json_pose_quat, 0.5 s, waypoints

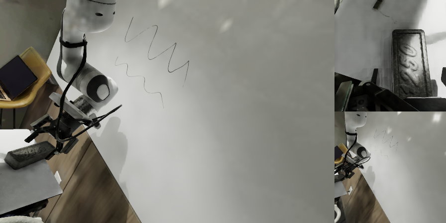R 373 45 77, -59 -24 -77, -40 92 1, 89. Camera 139 -410 537, 84 48 -24, 53 -65 55
{"arm": {"position": [0.373, 0.045, 0.077], "rotation": [0.330, 0.193, -0.922, 0.061], "gripper": 0.089}}

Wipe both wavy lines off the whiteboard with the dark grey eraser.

{"arm": {"position": [0.370, 0.041, 0.073], "rotation": [0.339, 0.189, -0.920, 0.062]}}
